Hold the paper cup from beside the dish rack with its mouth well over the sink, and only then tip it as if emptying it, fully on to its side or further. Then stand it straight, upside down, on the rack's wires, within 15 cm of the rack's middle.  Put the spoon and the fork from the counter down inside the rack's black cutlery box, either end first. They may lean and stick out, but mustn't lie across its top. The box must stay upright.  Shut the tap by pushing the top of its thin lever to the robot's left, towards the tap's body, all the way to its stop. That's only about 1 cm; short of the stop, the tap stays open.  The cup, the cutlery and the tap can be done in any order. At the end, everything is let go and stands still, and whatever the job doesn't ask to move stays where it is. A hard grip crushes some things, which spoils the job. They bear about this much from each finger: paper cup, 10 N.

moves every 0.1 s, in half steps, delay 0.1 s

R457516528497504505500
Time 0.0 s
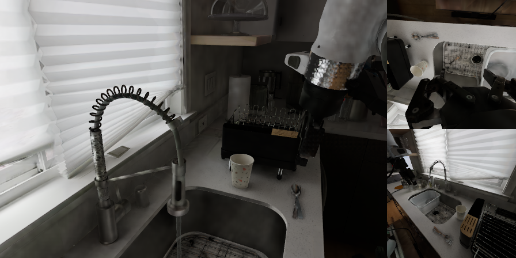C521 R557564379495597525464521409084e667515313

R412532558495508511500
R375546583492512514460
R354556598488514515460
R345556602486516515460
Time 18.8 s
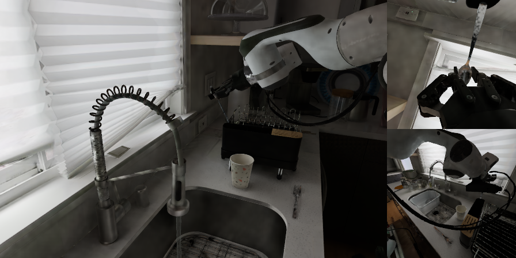C521 R517561503429551548459526412032e604512366

R502500494
R502500494
R503500495
R503500495
R503500495
R503500495
R510514492
R520528489
R531550483
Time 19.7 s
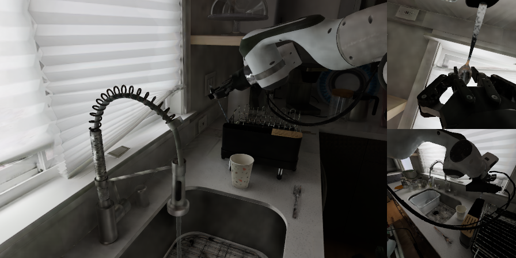C521 R517562503428550548459525412032e604512366

R542566480
R553578479
R560584476
R562584475
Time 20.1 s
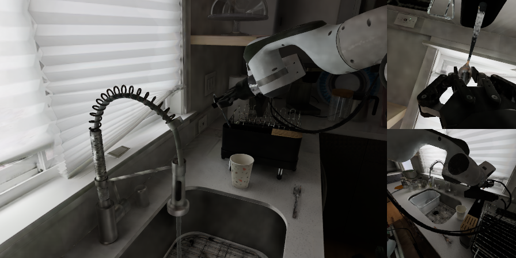C521 R522572501428550548459524412032e605512366

R559582472
R550570474
R542558474
R526532478
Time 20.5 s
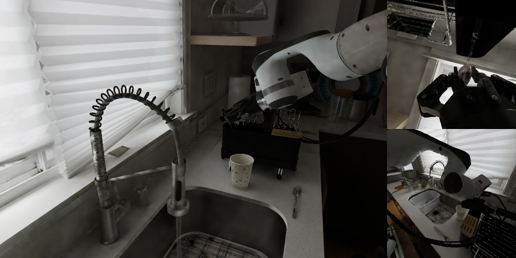C521 R530585499429551549458525413032e606512366

R515514483
R508500486
R505494489
R503494488
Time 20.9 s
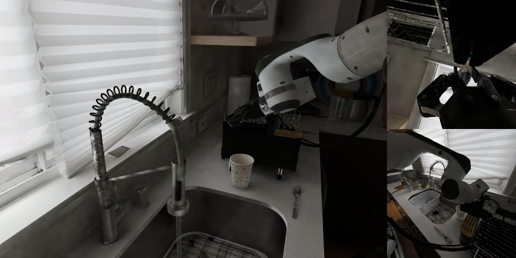C521 R532587498429551549458525413032e606511366

R503496490
R504498491
R503500495
R503500497
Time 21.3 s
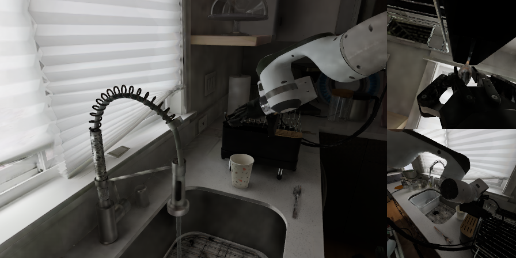C521 R532586497429551548459525412032e607511365

hold
hold
hold
hold
R499502502501500498519
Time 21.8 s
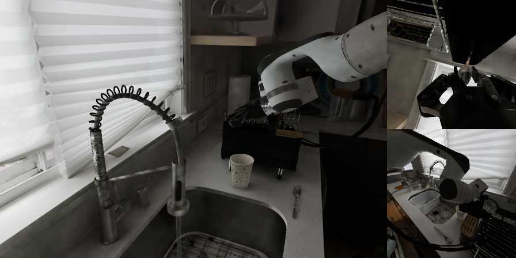C521 R532586497428551548459525412032e608510365

R499502502501500498519
R499502502501500498519
R499502502500500500511
hold
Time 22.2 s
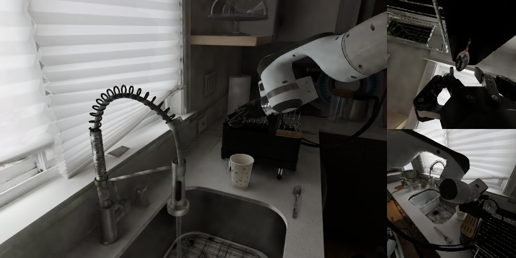C521 R532586497428551548459525412051e608510365

hold
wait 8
R515466491
R528432480
R539400461
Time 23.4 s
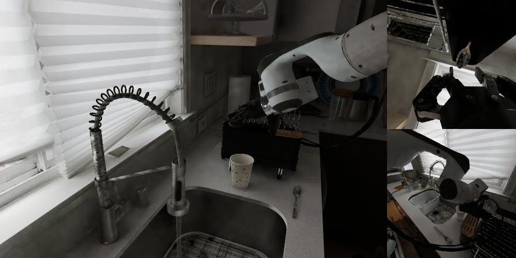C521 R533585497429551548459526412051e609509363

R547380438
R536398387
R520424346
R517462316486512496500
